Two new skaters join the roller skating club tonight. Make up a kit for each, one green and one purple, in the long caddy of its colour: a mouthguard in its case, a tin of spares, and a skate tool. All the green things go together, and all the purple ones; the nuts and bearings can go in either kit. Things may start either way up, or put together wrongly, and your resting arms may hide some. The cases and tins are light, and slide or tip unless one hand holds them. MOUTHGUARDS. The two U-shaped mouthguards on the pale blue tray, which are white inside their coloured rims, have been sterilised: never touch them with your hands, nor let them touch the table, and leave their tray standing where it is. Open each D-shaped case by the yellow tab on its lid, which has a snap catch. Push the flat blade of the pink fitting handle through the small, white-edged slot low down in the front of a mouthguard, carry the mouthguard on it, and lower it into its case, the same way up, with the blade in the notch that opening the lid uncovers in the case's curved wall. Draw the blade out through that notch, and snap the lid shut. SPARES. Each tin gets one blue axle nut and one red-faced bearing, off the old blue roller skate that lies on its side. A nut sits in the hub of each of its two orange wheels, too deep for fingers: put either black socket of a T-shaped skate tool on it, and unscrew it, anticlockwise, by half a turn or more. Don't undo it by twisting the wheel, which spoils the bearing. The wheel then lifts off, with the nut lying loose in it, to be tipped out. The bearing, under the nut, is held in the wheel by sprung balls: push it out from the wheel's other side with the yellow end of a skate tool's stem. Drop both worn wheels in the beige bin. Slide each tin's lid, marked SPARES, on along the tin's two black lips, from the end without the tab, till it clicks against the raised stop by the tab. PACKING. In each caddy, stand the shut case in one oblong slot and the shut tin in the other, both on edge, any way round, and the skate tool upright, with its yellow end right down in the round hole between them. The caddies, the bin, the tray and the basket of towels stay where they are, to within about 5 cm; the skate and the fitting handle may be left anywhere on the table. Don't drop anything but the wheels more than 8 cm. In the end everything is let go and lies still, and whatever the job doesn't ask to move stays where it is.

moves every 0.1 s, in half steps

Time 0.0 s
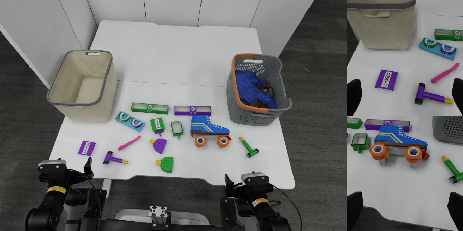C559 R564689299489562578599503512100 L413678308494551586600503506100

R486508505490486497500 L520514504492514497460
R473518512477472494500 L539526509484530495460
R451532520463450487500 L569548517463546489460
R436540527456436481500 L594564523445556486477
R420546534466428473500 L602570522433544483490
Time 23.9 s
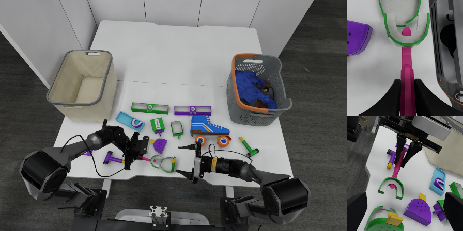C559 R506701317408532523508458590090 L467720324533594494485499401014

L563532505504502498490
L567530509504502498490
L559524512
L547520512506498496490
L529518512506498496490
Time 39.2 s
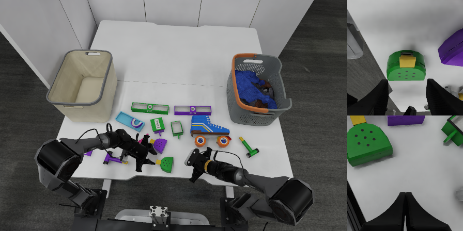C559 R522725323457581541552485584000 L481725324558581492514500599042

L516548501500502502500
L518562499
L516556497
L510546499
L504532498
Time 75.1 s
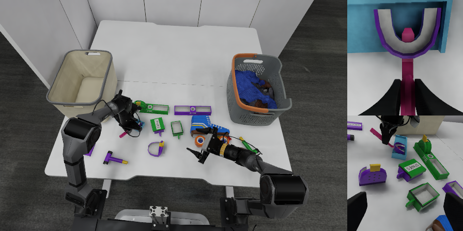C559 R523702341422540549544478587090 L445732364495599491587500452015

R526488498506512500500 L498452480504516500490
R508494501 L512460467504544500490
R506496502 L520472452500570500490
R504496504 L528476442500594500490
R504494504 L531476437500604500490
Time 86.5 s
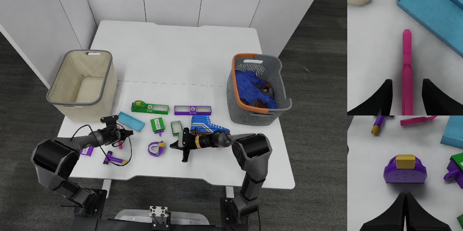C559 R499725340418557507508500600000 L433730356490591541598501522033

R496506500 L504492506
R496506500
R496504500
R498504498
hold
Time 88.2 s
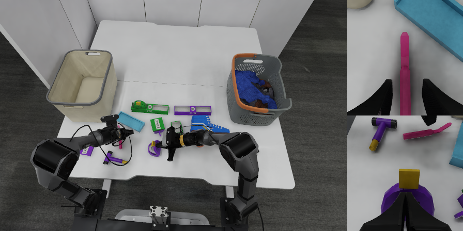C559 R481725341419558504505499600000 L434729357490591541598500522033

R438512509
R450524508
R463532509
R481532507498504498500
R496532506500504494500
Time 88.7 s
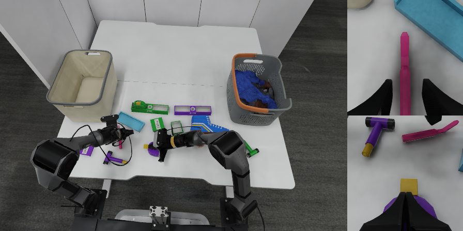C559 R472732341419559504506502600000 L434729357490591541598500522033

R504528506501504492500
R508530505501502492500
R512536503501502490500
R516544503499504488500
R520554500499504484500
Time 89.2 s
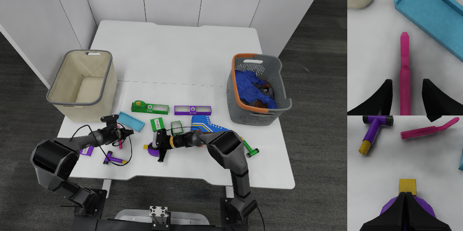C559 R472733342420560505507500600000 L434729357490591541598500522033

R524564498499504482500
R526568496496504480500
R528572496496504478500
R530572496494504478500
R532572494494506478500
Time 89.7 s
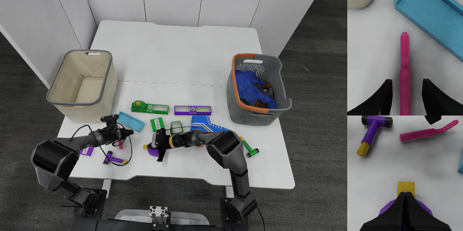C559 R471733342419559506506499600000 L434729357490591541598500522033

R532572494494506478500
R534572493494506478500
R536572493494504478500
R536572493494504478500
R536572493494504478500
R536572493494504478500
R532558494495504480500 L516498493495484490510
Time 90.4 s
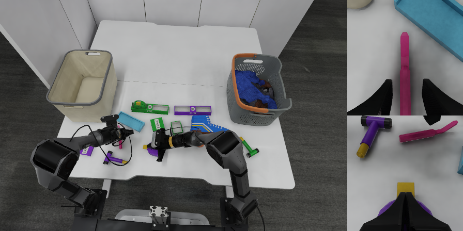C559 R470733342419559506507500600000 L434729357491591541597500523035

R528544494497504482500 L531496486493470481510
R522522494495502488500 L554492476483446465505
R516498495497502492500 L568490469476430454500
R508476495498500498500 L574490464468420446500
R498456498500500504500 L575492462462418445500
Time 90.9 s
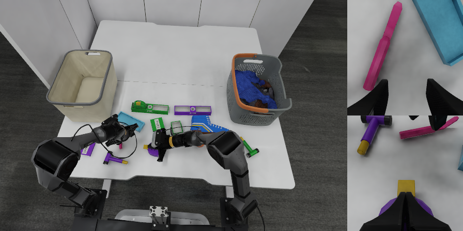C559 R472732342421561505507501600000 L446727352502596527578482560042

R492446499501498508500 L573492462458418445500
R488442501503498510500 L570494465452420447500
R516458493500506502500 L566496465448422448500
R545474485500514496500 L566498465444424448500
R588490469499526484500 L556498472451436456500
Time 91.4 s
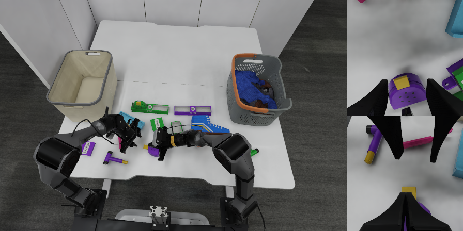C559 R475725340421561508511501599000 L460724346530595504528487595042

R617502461500536476500 L546500476455446463500
R633504458502540472500 L527504486472468478500
R639504459504540472500 L512506493483482489500
R639502457504538472500 L500508498492492497500
R639502455504538474500 L496510496494496500500
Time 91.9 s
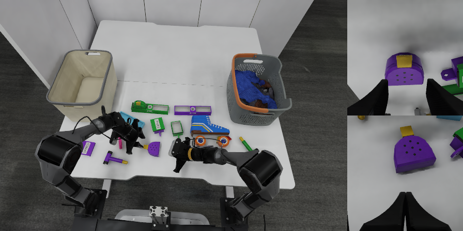C559 R501725330439575527536495593000 L465722344542591498510498599042

R641502455506538475500 L496510498494496500500
R641504455506538475500 L496512496494496500500
R621504461504532480500 L496508498
R602506468503528484500 L498506498
R563504481501518492500 L498504498
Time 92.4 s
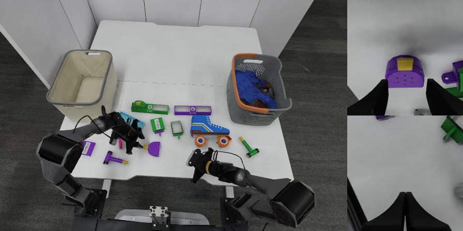C559 R525725322458581541553485584000 L465724344542591497508500600042

R533502491502510496500
R514500499500506500500
R510500499
R508500499
R508500499
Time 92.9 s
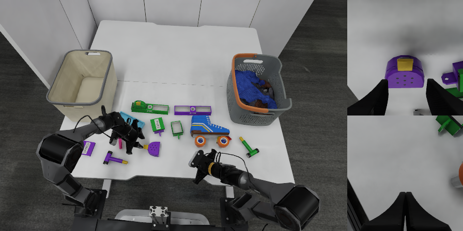C559 R527725321460581542555484582000 L465724344542590497508500600042

R506500500
R504502500
R502500500
R502500500
hold
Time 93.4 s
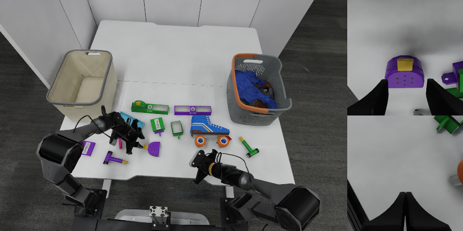C559 R528725321460581543556485581000 L465724344542590497508500600042

hold
hold
L504514498
L508530497500502502500
L512550499
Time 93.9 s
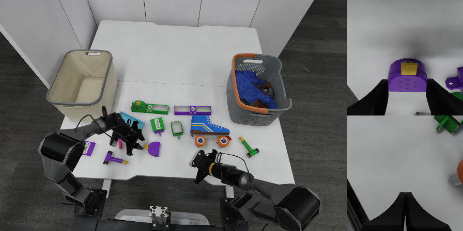C559 R528726321460581543556485581000 L465727343542591494507503600042

L516560503504504502500
L514554505506504500500
L512542505506504500500
L510528505506504500500
L508518505506504500500
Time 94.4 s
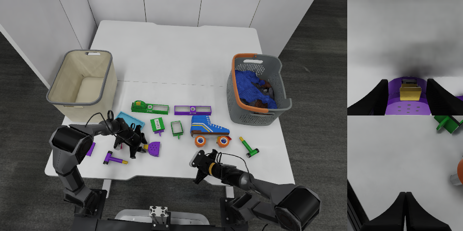C559 R528726321460581543556485582000 L467736343542591495508502600042

L504510506
L502504504
L502502504504502502469
L502502502504502502469
L502502504504502502482
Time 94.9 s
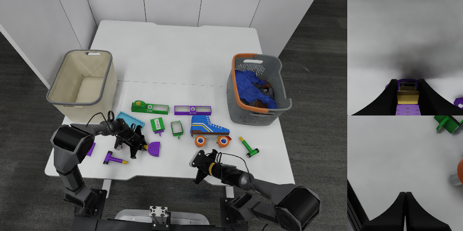C559 R528726321460581543556485582000 L467737343542591495508502600022

L502500502504502502490
L502500502504502502490
L502500500502502500490
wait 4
R510488497504504500500 L500488500
R522474496508510497500 L500476500
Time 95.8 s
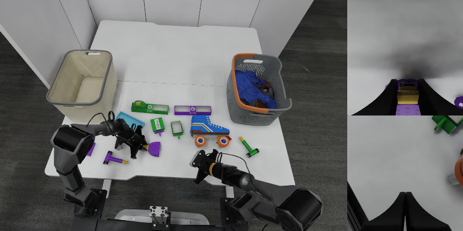C559 R529724322461580545557483580000 L468737343542591496509501600021

R537454491512518499500 L511454511520510498490
R551440488514526501500 L524432522538520495490
R563430483506534506500 L543420539566534495490
R571424481499544510500 L556416552586546496490
R575418478483554517500 L565416563598550503490
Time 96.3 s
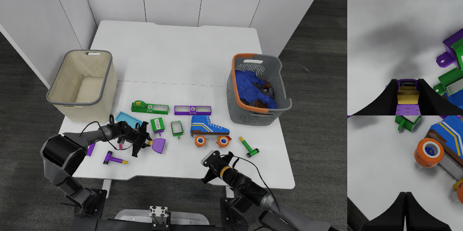C559 R542710320472575559576480562000 L475726347545588518531466589021

R575410480472562522500 L569414569603550508490
R561424481468554523500 L574418573602548520490
R543442481469542518500 L574420575601546532490
R519468487481522511500 L572424573589534533490
R504482494492508507500 L555440562569524533490
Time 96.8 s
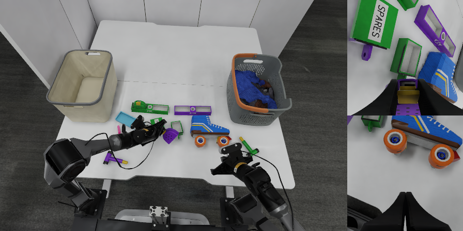C559 R552698317481582554594499534000 L490714358545571555564432535021

R498492498 L555442562569518541490
R496492502 L565444567572516557490
R494492502 L578438576582516570490
R494492502 L580442578576506578490
R494492502 L576448578568494581490
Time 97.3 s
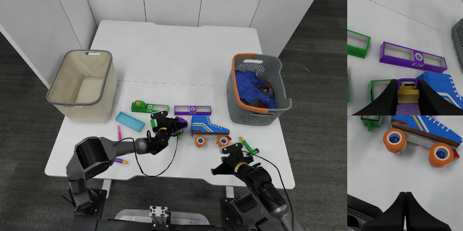C559 R553697317481582554594500533000 L506707371526552581592461496021

R494496502 L567458569554484574490
R496498500 L557466560541478565490
L535474543525482544490
L518480531516486527490
L505484520509492509490
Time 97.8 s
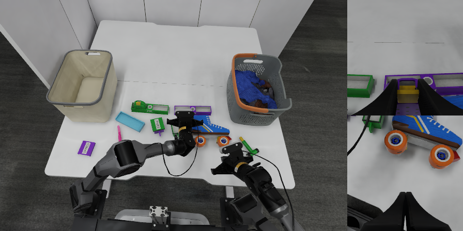C559 R552697317481582554594500534000 L516706379501538593600501499021

L503486514506496500490
L503486512506498496490
L505484512506498494490
L505482510506498494490
L505478510506498494490
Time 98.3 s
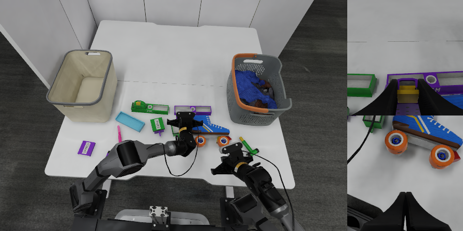C559 R552697317480582554594500534000 L515708379499538593600503500021

L505474512506498494490
L507474512506498494490
L505474512506500494490
L503480508504500494490
L500486506
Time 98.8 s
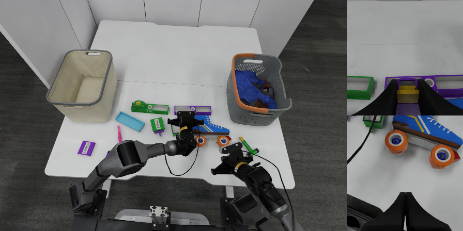C559 R552697317480582554594500534000 L516706380500537593600502500021

L500488506
L500490506
L500490504
L500494502
L502496500
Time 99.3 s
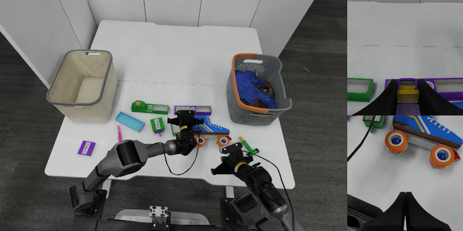C559 R552697317480582554594500534000 L516705381500536593600500500021

hold
hold
hold
L501504512504500502490
L498510526510498501490
L495518546516498503490
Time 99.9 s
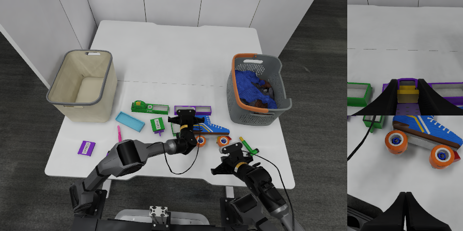C559 R552697317480582554594500534000 L517704382501534594600499500021

L491532563520496504490
L487540571522496504490
L487540571524494504490
L490538549518496505490
L490536529512496503490
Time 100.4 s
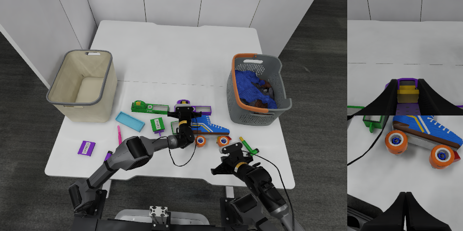C559 R552697317480582554594500534000 L515710396499520598600500501021

L495536510506496504490
L496536502
L496534500
L494532500
L494528500
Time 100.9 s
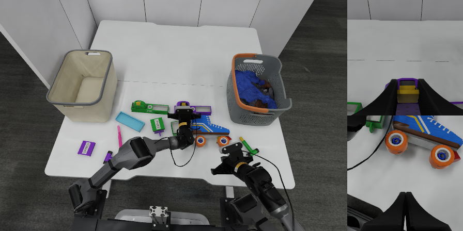C559 R552697317480582554594500534000 L516716397499518598600500501021

L494524498
L494518496
L495514492
L495512486498498502490
L497514482
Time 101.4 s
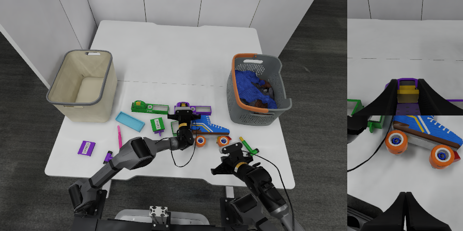C559 R552697317480582554594500534000 L515717396499518598600500501021

L499516484492500503490
L497514488486500503490
L496512500476498502490
L495512508470498502490
L495516514466500503490
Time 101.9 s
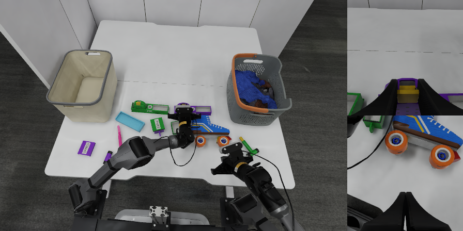C559 R552697317480582554594500534000 L516717396499527596600500501021

L495518518464500503490
L495524516471504510490
L497530516479508516490
L497530512487510517490
L501528508493510517490
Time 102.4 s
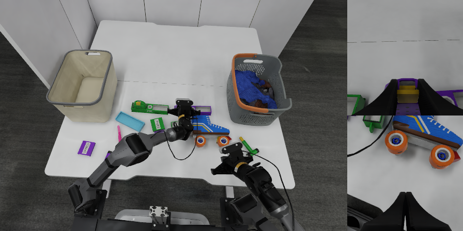C559 R552697317480582554594500534000 L515719400500542591600505498021

L500528504495506512490
L498524502497502508490
L498522500496500504490
L496520500
L496520500
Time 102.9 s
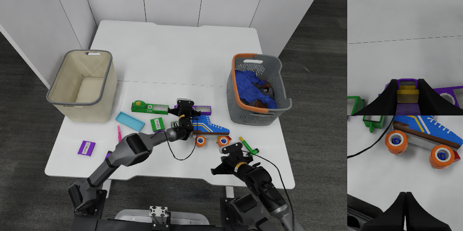C559 R552697317480582554594500534000 L516720400501543590600508495021

L496520500
L496516498
L498510498
L500504498
L500504498
L498504498
L500504500
L498504500
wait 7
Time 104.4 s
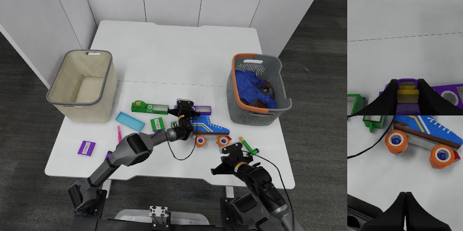C559 R552697317480582554594500534000 L515722401500544590600509496021

L500502498500500500520
L500502498500500500520
L500502498500500500513
hold
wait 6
R487506509499482486530 L501480490502502502500
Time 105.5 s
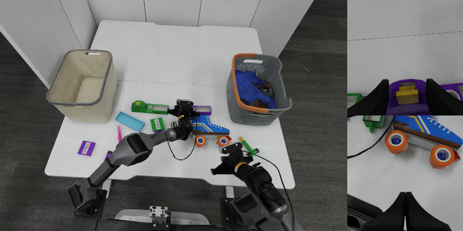C559 R552697317480582553594500535005 L515723400499544590599510496040

R471512516496462474530 L502462478502504504500
R450522532497434456520 L491440463502506504500
R437528541500414442500 L480418453502508504500
R427532548505402435500 L442426454498512502500
R426532552509396435500 L413444460492516501500
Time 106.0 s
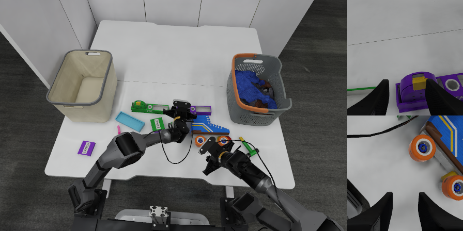C559 R540703324485590541561476576030 L509713392503546589599514490040

R422532554511394437500 L387458460488520495500
R420534556513392439500 L367462464487520491500
R416534558518392441500 L359458461487516485500
R414534559520390442500 L358454459487514481500
R412534561522390444500 L356452457488508477500
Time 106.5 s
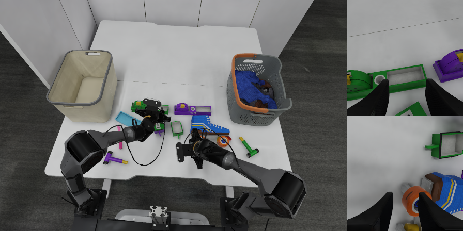C559 R522711335493592539479460589030 L479706383516555582597505478040

R410532561522390446500 L356454455488504475500
R408532563524390446500 L379460461490500479500
R407532563526390446500 L403468467493498483500
R405530563528390446500 L446478480497500490500
R403530566530390446500 L479486492
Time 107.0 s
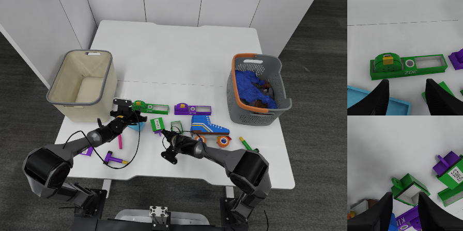C559 R502720348492588547412471538030 L457700377522558578597492478040

R403528566532392445500 L498490498
R403528566534392447500 L500492500
R426522550527416458500 L498490500
R449516536520440470500 L498490502
R475510520513468483500 L500492500
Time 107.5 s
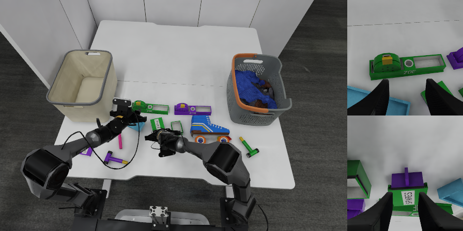C559 R486726359484583554403496477030 L457700376523558578597491477040

R491504511507484489500 L500496500
R498502504504492494500
R500500502504496496500
hold
R502496502
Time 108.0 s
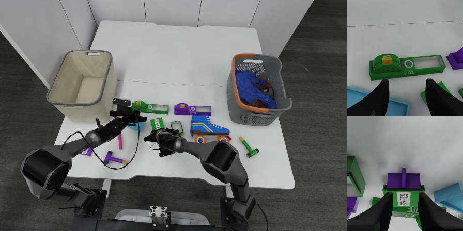C559 R485728359484582554404500472030 L457699376523558578597491477040

R504496502
R504496502
R504496500
R504498500
hold
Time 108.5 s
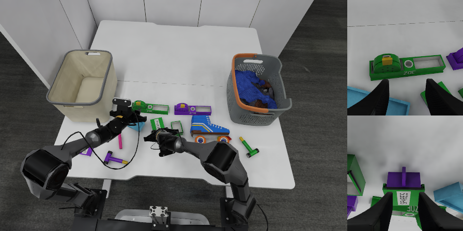C559 R485727360484582555404500472030 L457699376523558578597491478040

hold
hold
hold
hold
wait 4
R499524512
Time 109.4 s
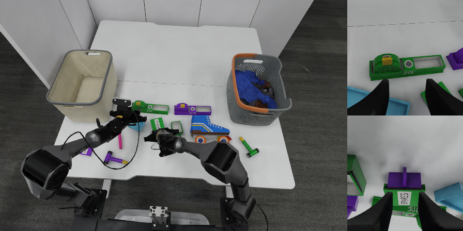C559 R485727360484582555404500472030 L457699376523558578597491478040

R498550524
R496562526
R496562526500502502500
R496546522
R496534520
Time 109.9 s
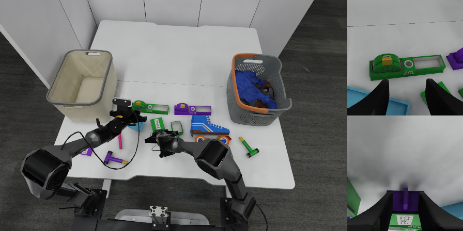C559 R485737362485582555404501472030 L457699376523558578597491478040

R497520516
R499512512
R499506510
R499506510
R499506508
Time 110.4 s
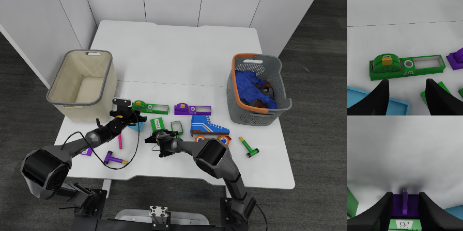C559 R484739363484582556404500472030 L457699376523558578597491478040

R499506508
R500504506
R500502504
hold
hold
